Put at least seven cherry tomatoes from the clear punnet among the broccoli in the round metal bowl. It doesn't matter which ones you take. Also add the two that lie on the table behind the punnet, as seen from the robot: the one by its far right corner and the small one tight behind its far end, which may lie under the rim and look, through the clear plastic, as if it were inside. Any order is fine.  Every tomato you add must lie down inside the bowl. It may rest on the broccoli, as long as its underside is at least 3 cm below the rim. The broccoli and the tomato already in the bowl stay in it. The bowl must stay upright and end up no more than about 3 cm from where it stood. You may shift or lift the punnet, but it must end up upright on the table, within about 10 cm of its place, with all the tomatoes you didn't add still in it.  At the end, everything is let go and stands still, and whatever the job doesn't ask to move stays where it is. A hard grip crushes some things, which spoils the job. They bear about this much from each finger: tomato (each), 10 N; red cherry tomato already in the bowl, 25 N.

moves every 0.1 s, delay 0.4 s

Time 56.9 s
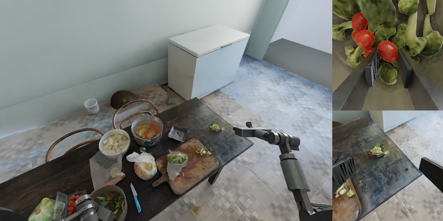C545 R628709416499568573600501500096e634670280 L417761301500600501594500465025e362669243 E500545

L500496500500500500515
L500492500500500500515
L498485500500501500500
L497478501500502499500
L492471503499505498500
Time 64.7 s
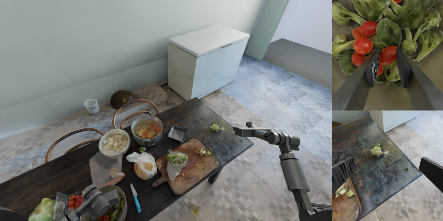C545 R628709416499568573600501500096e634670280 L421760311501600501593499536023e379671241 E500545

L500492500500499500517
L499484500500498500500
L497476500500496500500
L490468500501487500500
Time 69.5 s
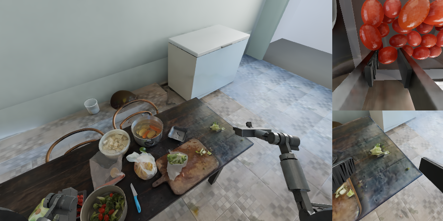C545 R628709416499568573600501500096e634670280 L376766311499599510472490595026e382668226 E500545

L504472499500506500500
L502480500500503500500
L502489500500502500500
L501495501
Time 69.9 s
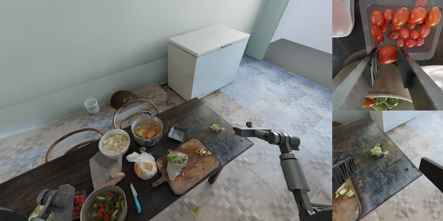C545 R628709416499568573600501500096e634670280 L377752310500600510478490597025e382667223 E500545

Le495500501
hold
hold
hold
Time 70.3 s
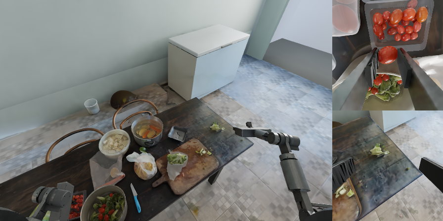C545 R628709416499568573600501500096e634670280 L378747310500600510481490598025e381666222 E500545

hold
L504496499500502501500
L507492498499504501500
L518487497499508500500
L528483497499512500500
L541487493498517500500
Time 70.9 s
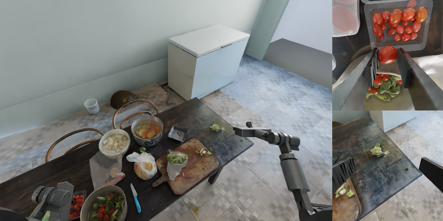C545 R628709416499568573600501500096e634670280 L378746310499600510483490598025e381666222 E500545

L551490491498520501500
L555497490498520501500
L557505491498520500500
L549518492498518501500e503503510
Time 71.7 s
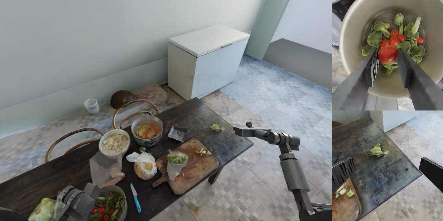C545 R628709416499568573600501500096e634670280 L414743304501600504531496595025e388666225 E500545

L506521499500504501500
L504515499
L502508500500501500500e493502507
L501503500e493502505
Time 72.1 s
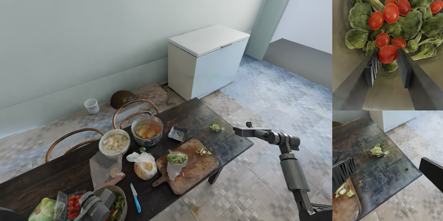C545 R628709416499568573600501500096e634670280 L424756302501600502545498589025e387668229 E500545

hold
hold
hold
L500497500500500500515
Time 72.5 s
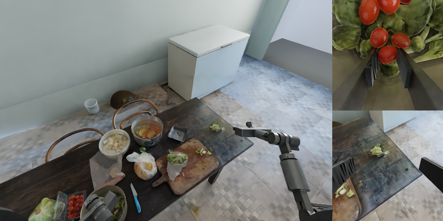C545 R628709416499568573600501500096e634670280 L425760302500600502547498588025e386668231 E500545

L500493500500500500515
L499484500500501500500
L497477500499502500500
L491471501499506501500
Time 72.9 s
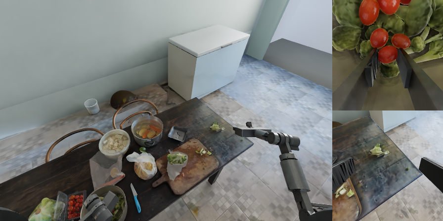C545 R628709416499568573600501500096e634670280 L425760302500600502547498588037e386668231 E500545

L485465502499510501500
L469469503499516502500
L455474505498521503500
L446485505498522504500
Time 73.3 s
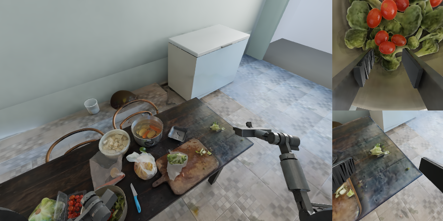C545 R628709416499568573600501500096e634670280 L423750302499600501551500586040e383668231 E500545

L441495506498523504500
L438498505497524504500
L437499506498524504500
L447511505498520504500e459489503
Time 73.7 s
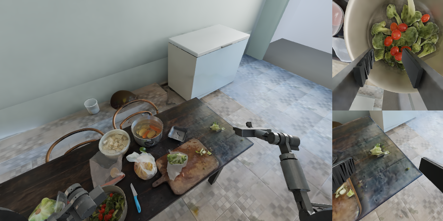C545 R628709416499568573600501500096e634670280 L405739304495600499574504567040e369668234 E500545

L456522503498516503500e471490501
L476527501499509502500
L491529499
L498521499
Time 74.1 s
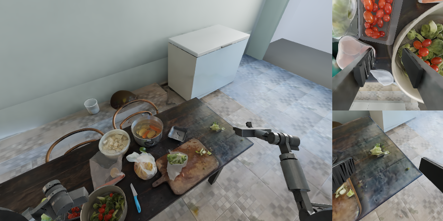C545 R628709416499568573600501500096e634670280 L380741306489599498593511536040e349665238 E500545

L500512500
L500505500
hold
hold
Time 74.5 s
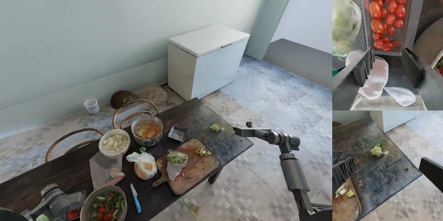C545 R628709416499568573600501500096e634670280 L373752306487599498595513529040e344664238 E500545

hold
L499505499501498500491
L498509499502496501491
L497515498502495501500
L497520497502494501500
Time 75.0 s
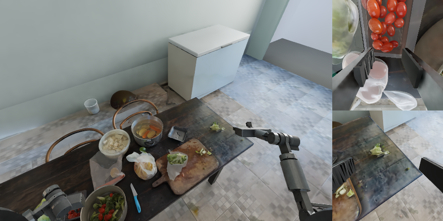C545 R628709416499568573600501500096e634670280 L373753306487599498595513529040e345664238 E500545

L497519497501497501500
L498517499
L498513500
L498509500
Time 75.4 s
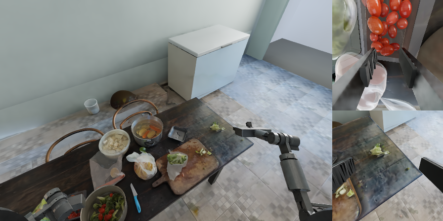C545 R628709416499568573600501500096e634670280 L372760306486599500592513536032e346664236 E500545

L499506500
L500504500
hold
hold
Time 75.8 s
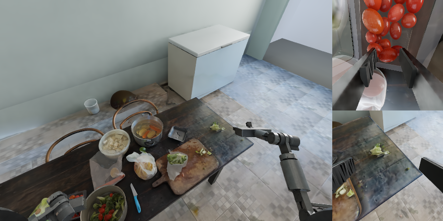C545 R628709416499568573600501500096e634670280 L371766305486599500592513536032e347665236 E500545

hold
hold
L500500500500499500495
L500500500500499500495
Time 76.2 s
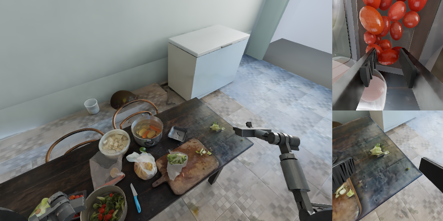C545 R628709416499568573600501500096e634670280 L371767305486599500592513536032e347665237 E500545

hold
hold
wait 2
L500496500
L501493500
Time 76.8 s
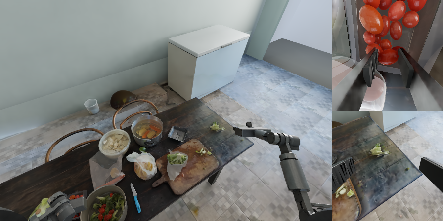C545 R628709416499568573600501500096e634670280 L371767305486599500592513537028e348665237 E500545

L502486500
L503480500
L508474503
L513468505500500499500
L515471506
L513475505500501498500
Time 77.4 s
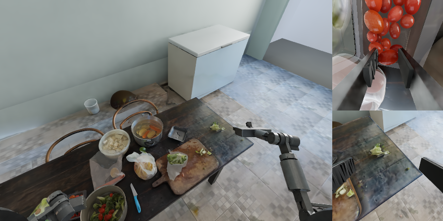C545 R628709416499568573600501500096e634670280 L372761305486599500592513537028e348665236 E500545

L509483504
L505490503
L503495501
hold
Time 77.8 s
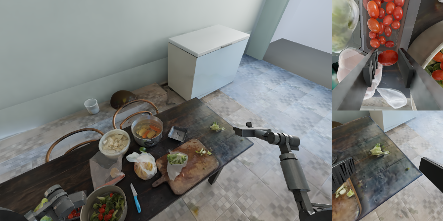C545 R628709416499568573600501500096e634670280 L378748307487599500592512537028e349665237 E500545

hold
hold
L501495500500500499500
L502490500
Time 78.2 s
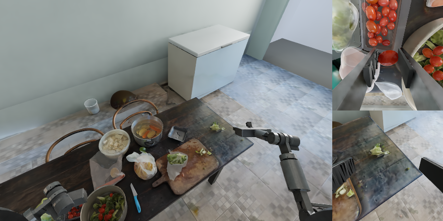C545 R628709416499568573600501500096e634670280 L379745308488599500592511537028e349665237 E500545

L513487505501500498500
L525484510501500497500
L539489515500499497500
L551496520500500496500
L555502522501500496500
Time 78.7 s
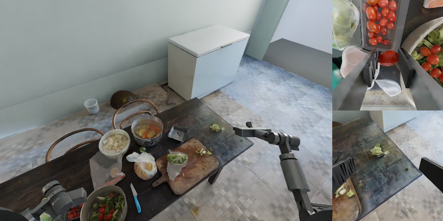C545 R628709416499568573600501500096e634670280 L382742309490599500593510537028e352666239 E500545

L555506521501500496500e544508519
L547518518501500496500e537505515
L540529515500500497500
L526531510
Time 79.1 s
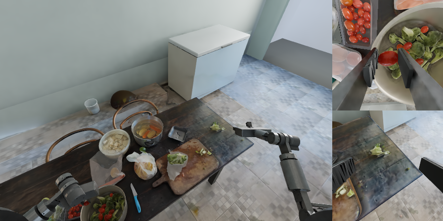C545 R628709416499568573600501500096e634670280 L402739316495600501593505537027e364670247 E500545

L517531507500500499500
L510527504
L506522502500500499500
L504514501
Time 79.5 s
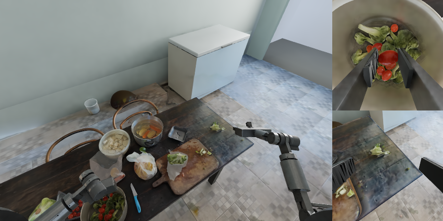C545 R628709416499568573600501500096e634670280 L419750323499600501593501537027e376672253 E500545

L502508500
L501504500
hold
hold
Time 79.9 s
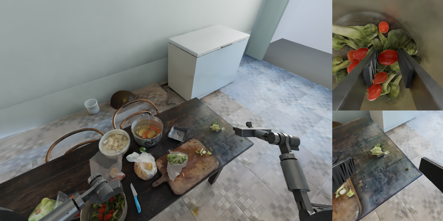C545 R628709416499568573600501500096e634670280 L422760324500600501593499537027e379672256 E500545

hold
L500496500500500500513
L500493500500500500513
L499485500
L498478500
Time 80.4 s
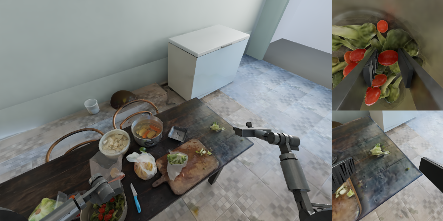C545 R628709416499568573600501500096e634670280 L422761324500600501593499537027e379672256 E500545

L494471500
L489465500500501500500
L477464499500503500500
L465464499500503500500
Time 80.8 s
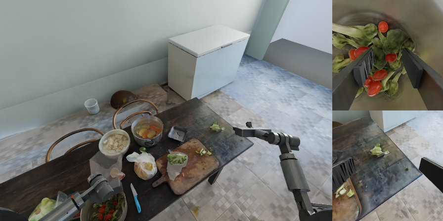C545 R628709416499568573600501500096e634670280 L422755324500600501593499537040e378672255 E500545

L453477498500503500500
L444490498501504500500
L440497497500504500500
L440501496500504500500e462491485
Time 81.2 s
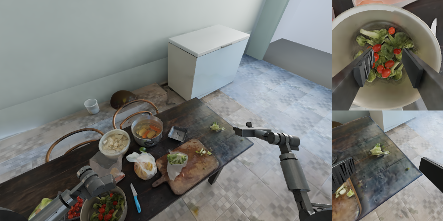C545 R628709416499568573600501500096e634670280 L412738324500600501594500534040e370672253 E500545

L453516497500504501500e474492485
L466530497
L482531498
L495529498
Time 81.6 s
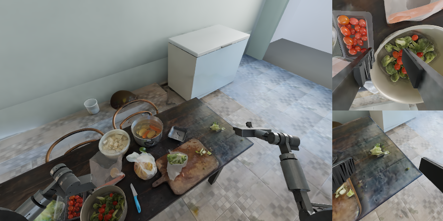C545 R628709416499568573600501500096e634670280 L387736323501600502596499527040e356669249 E500545

L499520499
L499512499
L500505500
hold
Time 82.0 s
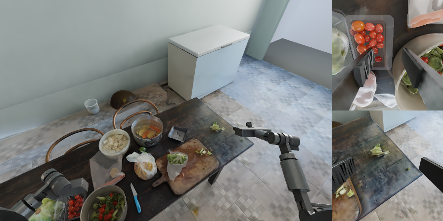C545 R628709416499568573600501500096e634670280 L379749322500600501597499526040e350667246 E500545

hold
hold
L501505500500501500487
L502509500500501500487
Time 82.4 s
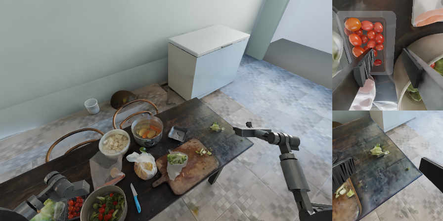C545 R628709416499568573600501500096e634670280 L379752322500600501597499526040e350668246 E500545

L502515500
L503520500
L502519500
L500516500
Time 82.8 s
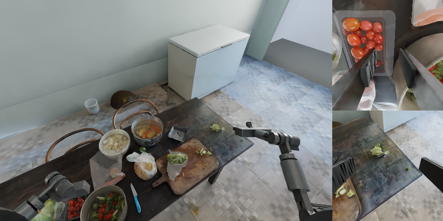C545 R628709416499568573600501500096e634670280 L379754322500600501597499525029e351668246 E500545

L500513499
L500510500
L500506500
L500504500
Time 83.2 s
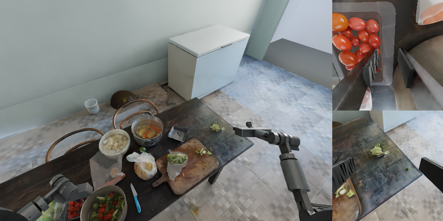C545 R628709416499568573600501500096e634670280 L380763322500600501597499525028e352668247 E500545

hold
hold
hold
hold
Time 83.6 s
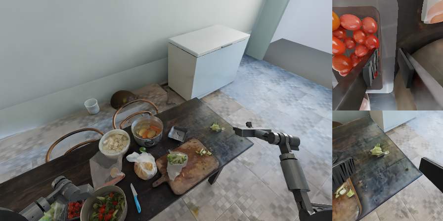C545 R628709416499568573600501500096e634670280 L380766322500600501597499525028e353669247 E500545

L500499500500500500495
L500499500500500500495
L500500500500500500493
L500500500500500500493
L500500500500500500493
L500500500500500500493
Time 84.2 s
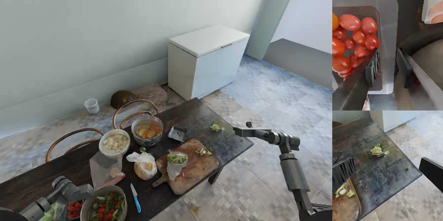C545 R628709416499568573600501500096e634670280 L380766322500600501597499525024e353669248 E500545

L500500500500500500493
L500500500500500500495
L500500500500500500507
hold
